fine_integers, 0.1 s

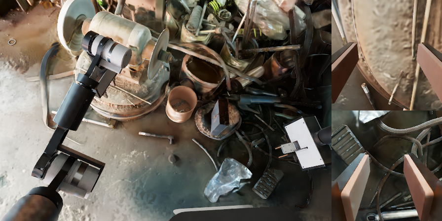R 354 -233 222, -1 12 -99, 99 17 1, 27. L 627 363 177, 4 3 -100, 88 -48 2, 50. Camera 222 201 950, 37 -6 -93, -5 -100 5
35378,-23276,22174,-19629,-23321,-1295,2746,62667,36258,17652,-26960,-16024,-739,4998

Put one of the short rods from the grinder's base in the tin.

35387,-23255,22175,-19622,-23316,-1303,2594,62548,35777,17491,-27161,-15696,-751,4418
